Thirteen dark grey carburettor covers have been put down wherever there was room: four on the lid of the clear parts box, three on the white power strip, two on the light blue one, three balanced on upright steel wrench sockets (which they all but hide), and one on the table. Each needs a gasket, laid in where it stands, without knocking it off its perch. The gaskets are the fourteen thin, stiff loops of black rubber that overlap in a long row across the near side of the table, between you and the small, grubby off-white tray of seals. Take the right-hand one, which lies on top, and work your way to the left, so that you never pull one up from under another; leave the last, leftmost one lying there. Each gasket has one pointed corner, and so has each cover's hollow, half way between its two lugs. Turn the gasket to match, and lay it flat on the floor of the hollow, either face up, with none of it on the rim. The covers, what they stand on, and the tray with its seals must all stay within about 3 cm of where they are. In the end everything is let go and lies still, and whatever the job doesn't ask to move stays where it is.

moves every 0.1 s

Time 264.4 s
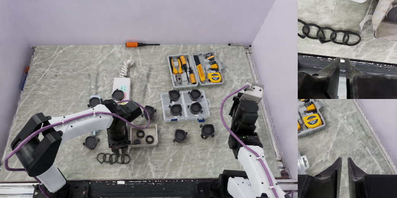C559 R592707372537530588593493463010 L476736327499600496599502516009

L500513500504516500500
L499513499503514501500
L498513498502511502500
L498512499502508501500
L498513499502506501500
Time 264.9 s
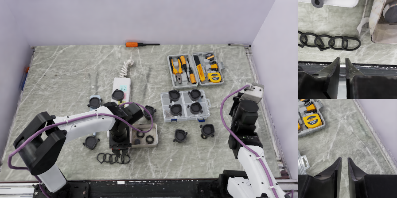C559 R592707372537530588593493463010 L476740327499600497600501506009

L498513499502505501500
L498512499502504501500
L498509499502503501500
L498506499502503501500
L499504500502503501500
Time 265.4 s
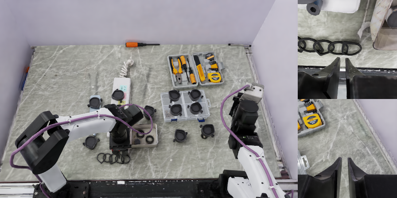C559 R592707372537530588593493463010 L476742327499600498600501505009

L498503499502503502500
L498503498502503502500
L497503498502503502500
L498503498501503501500
L498502499
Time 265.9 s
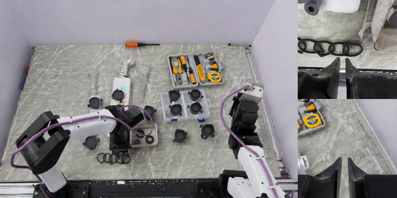C559 R592707372537530588593493463010 L476743327498600499600502503009

hold
hold
hold
hold
L500503500500500500507
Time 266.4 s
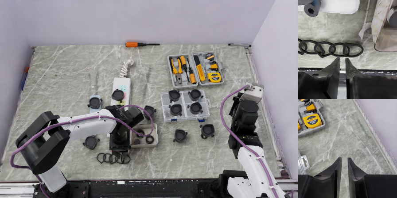C559 R592707372537530588593493463010 L476743327498600499600502502010

L500506500500500500507
L500509499500500500505
L500511499
L501511500
L502510501
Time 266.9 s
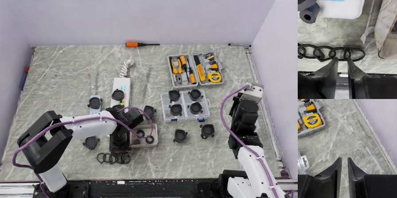C559 R592707372537530588593493463010 L475746326498600499600502502016

L502507501
L501504501
hold
hold
hold
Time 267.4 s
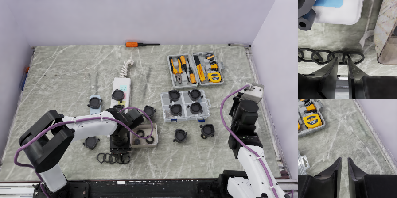C559 R592707372537530588593493463010 L476747327498600500600502502016

hold
L500501500500500500484
L500501500500500501484
L500500499500500500491
hold
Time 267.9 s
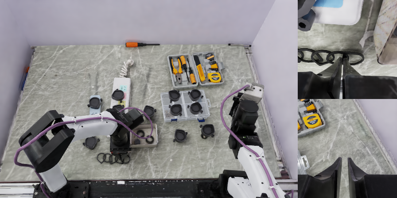C559 R592707372537530588593493463010 L476748327498600500600502502003

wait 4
L501489501
L502478501501500498497
L502465504501495498497
L503453508502489498497
L503444525502481497497
L499442537501475498497
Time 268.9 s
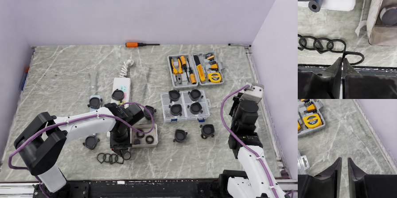C559 R592707372537530588593493463010 L477738330500600501600500508003

L492455545500473499497
L488468545498474500497
L488482537496478502497
L489490537495479502497
L492491541497479501497
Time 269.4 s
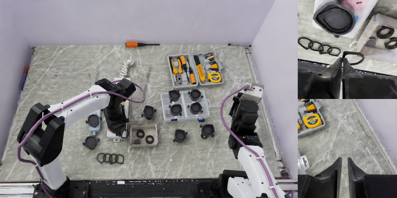C559 R592707372537530588593493463010 L474730347499600500594501535003

L493490542498480500497
L494490544499479499498
L493490545499478499497
L493490541499479499498
L493490542499477499498
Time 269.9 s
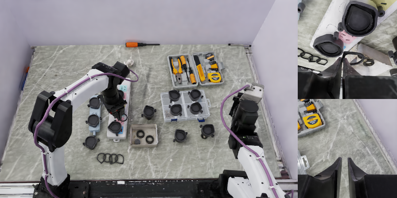C559 R592707372537530588593493463010 L472730363499600499585502553003

L493490542498475499498
L494490532498479499498
L493491532498477499498
L492491530497475500498
L494490534498471499498
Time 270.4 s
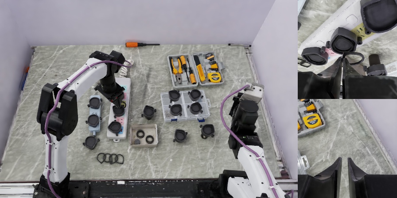C559 R592707372537530588593493463010 L470730378498600498568503573003

L493491535498469499498
L492491529497468499498
L493490525497469499498
L495490517497475499498
L495490513497479499498
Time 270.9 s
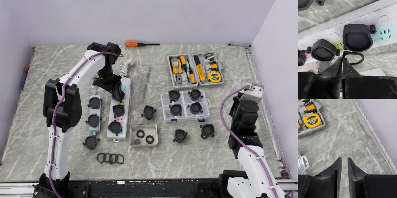C559 R592707372537530588593493463010 L468731389498600497544504590003

L495490512497482499498
L495490513498484498498
L495494509498487498498
L495497504498490498498
L497500501498493498498
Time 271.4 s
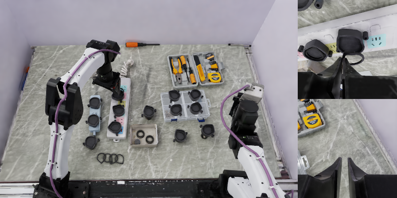C559 R592707372537530588593493463010 L467731393498600496533504594003

L497502501499494498498
L497504501499495498498
L497503500498495498498
L498499502499495498498
L498497503500495498498
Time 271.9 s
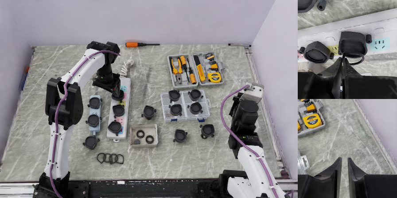C559 R592707372537530588593493463010 L467732392498600494532506594003

L498497503500495498498
L498497503500496498498
L497497502499496498498
L497497501499496498498
L498497501500497499498
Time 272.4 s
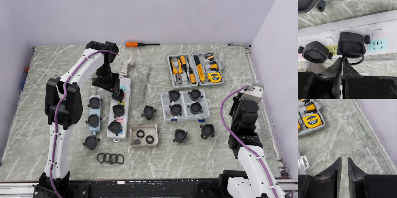C559 R592707372537530588593493463010 L467732392499600494529506595003

L499498501
L501498501
L501498500
L501498500
L501498500
L501498500
L501498500
L501498500
L501498500
L501498500
L501498500
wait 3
L499498501
hold
hold
L500502500499500500498
L499504499
L499507499498500500498
L499510498497500501498
L499513497496500501498
L499513497496500501498
L499513497497500501498
L499513497497500501498
L499513497496500501498
L499513496496500501498
L499513496496500501498
L499512497497500501498
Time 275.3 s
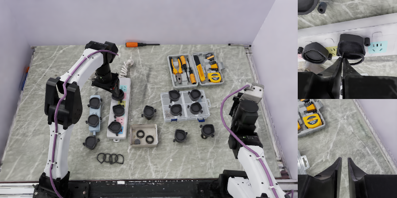C559 R592707372537530588593493463010 L466733392499600493528507596003

L499511497497500501498
L499507498
L500503499
hold
hold
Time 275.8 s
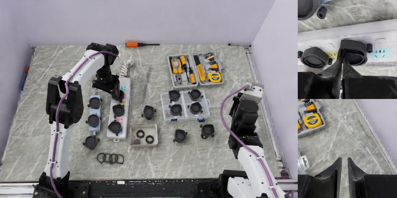C559 R592707372537530588593493463010 L466736392498600491528509596003

hold
L500499500500500500514
L500499500500500500507
L500499500500500500505
hold
hold
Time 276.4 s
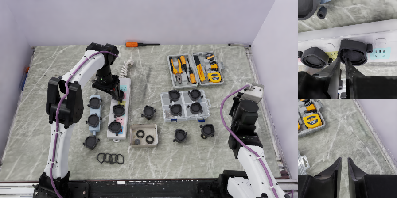C559 R592707372537530588593493463010 L466736392498600491528509596008

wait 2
L500488500501500499500
L500477501
L501476489502505499500
L502477479502511499500
L501484463502516499500
L502482457504520498500
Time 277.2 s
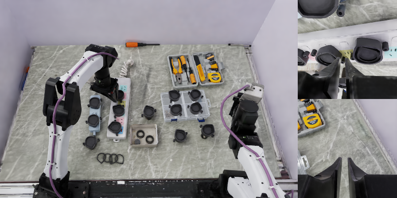C559 R592707372537530588593493463010 L465734386497599487532513594008

L506481463507520497500
L508482467508521496500
L507486467508521496500
L504491468507520497500
L505491465507520497500
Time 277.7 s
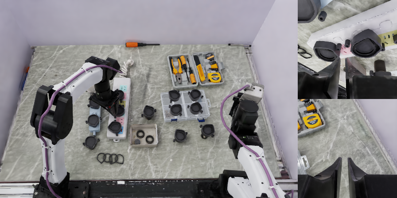C559 R592707372537530588593493463010 L466732367496599488554512583008

L505490465507521497500
L505490467507520497500
L505491465507521497500
L504492464507521497500
L503494468506519497500
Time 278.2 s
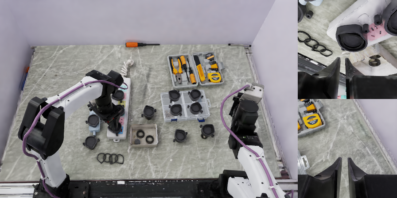C559 R592707372537530588593493463010 L467731352496600491570509571008

L503494467506521497500
L504495466506523497500
L503499463505526498500
L504501464505528497500
L503506471505528497500
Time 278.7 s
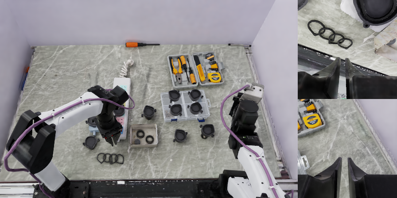C559 R592707372537530588593493463010 L468731335496600493588507547008

L503510475505528497500
L503513482506528497500
L504515488506528496500
L504510496506521496500
L504510502506517496500
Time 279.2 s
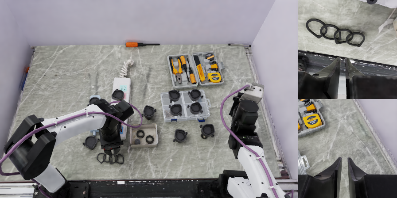C559 R592707372537530588593493463010 L468737326496600494598506520008

L504509504506515496500
L503511503505514497500
L502511503504511498500
L503510504504507498500
L502512504504505499500
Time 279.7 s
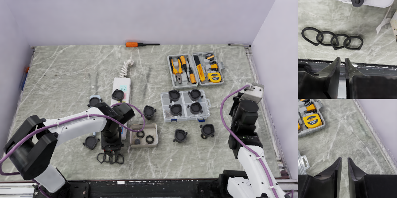C559 R592707372537530588593493463010 L469739326498600497599502510008

L501513503503504500500
L501513502502504500500
L501509503502503500500
L501506503503503500500
L501504502503503500500
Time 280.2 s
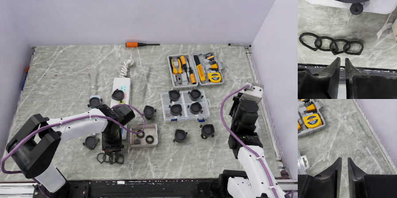C559 R592707372537530588593493463010 L469742326498600497600502509008

L501503502502503500500
L500503501502503500500
L500503502502502500500
L500503501
L500502501
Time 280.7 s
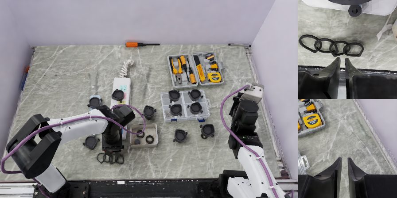C559 R592707372537530588593493463010 L469743327498600499600502507008

hold
hold
hold
hold
L500503499500500500507
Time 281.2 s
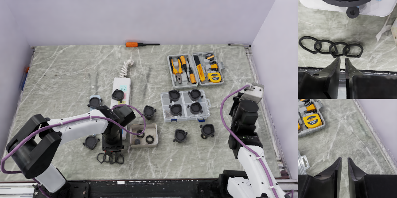C559 R592707372537530588593493463010 L469743327498600499600502507008

L500506500500500500507
L500509500500500500506
L501510500
L501510500
L501510501
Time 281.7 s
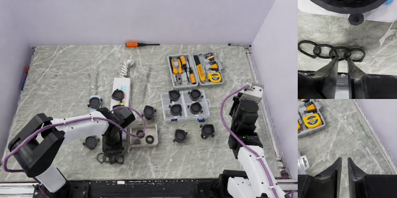C559 R592707372537530588593493463010 L469746326497600499600503507015

L502507501
L502504501
L502502501
hold
hold
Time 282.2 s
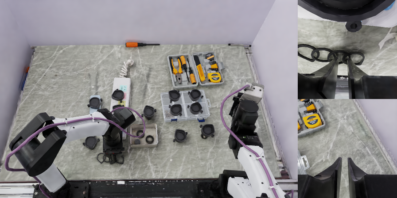C559 R592707372537530588593493463010 L469747327498600500600502506015

hold
hold
hold
hold
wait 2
L500500500500500500484
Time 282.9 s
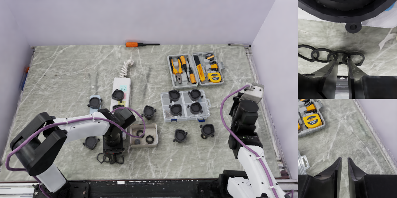C559 R592707372537530588593493463010 L469748327498600499600502506012

L500499500500500500484
L500499500500500500491
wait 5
L501489501501500499497
L502477502502500498497
L502465506
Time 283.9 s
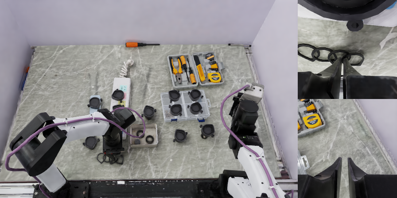C559 R592707372537530588593493463010 L469747326497600499600503506004

L502453510502501497497
L496447525502502498497
L485448535501504500497
L475460541500504501497
L471474541499504502497
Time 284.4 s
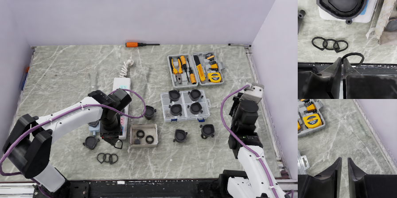C559 R592707372537530588593493463010 L468730338501600504600498506004

L472486535497506504497
L474493535497506504497
L476494539499507502497
L477493541500506501497
L477494543500506501497
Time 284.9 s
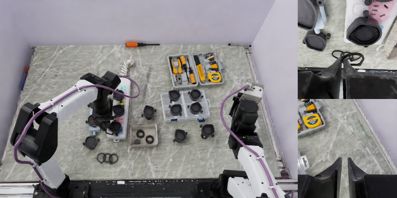C559 R592707372537530588593493463010 L459729352498600501600502502004

L477494544500506501497
L478495541500505501497
L476494541501505501497
L476494541501505501497
L480493533500505501497
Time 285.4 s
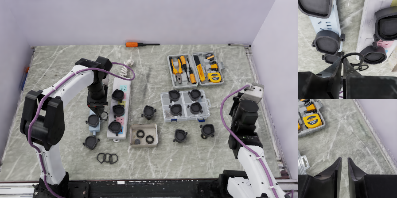C559 R592707372537530588593493463010 L453730367497600501600503499004

L480494533500505501497
L479494532500505502497
L479495535500505502497
L477496535500505502497
L478496531500505502497
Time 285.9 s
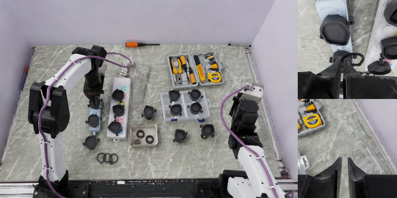C559 R592707372537530588593493463010 L447730382495600502600505494004

L480496525499505502497
L485495517499504501497
L487496514499503501497
L488497512
L488498513
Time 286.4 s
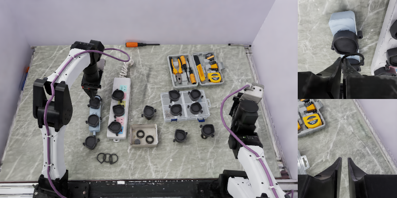C559 R592707372537530588593493463010 L443731388494600501599506490004

L489498510
L490500506
L492501504
L494503504
L494506503
L493508502
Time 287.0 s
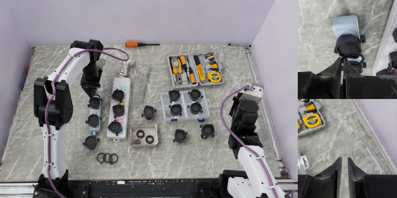C559 R592707372537530588593493463010 L442732389493600501599507489004

L493508502
L493506502
L494505503
L493504503
L493504502
L493504502
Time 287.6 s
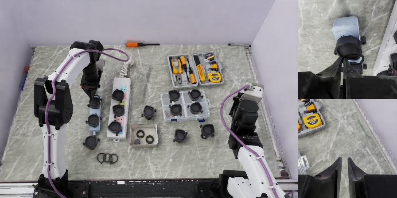C559 R592707372537530588593493463010 L442733389493600501599507489004

L494504502
L496503501
hold
hold
hold
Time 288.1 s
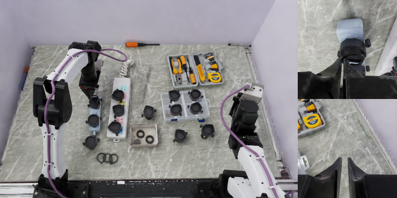C559 R592707372537530588593493463010 L440734389493600500599507490004

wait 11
L500502499499501500497
L500504497
L499507496498501501497
L499507496
L500503499
L500502501
L499501502
L499501501
L499501502
hold
hold
hold
hold
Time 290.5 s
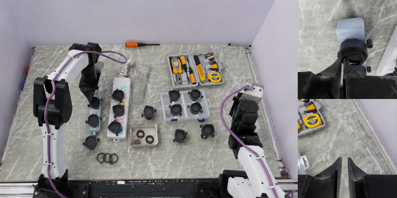C559 R592707372537530588593493463010 L440735388493600498599507489004

hold
hold
hold
L501502501500500500497
L501505500499500500497
L501505500
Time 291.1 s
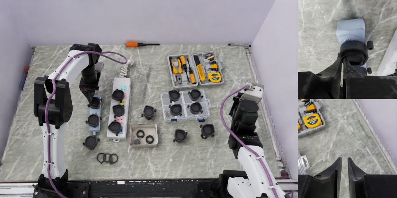C559 R592707372537530588593493463010 L440737388492600498599507489004

L500504500
hold
hold
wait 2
L501499499499500500514
L501499499499500500506
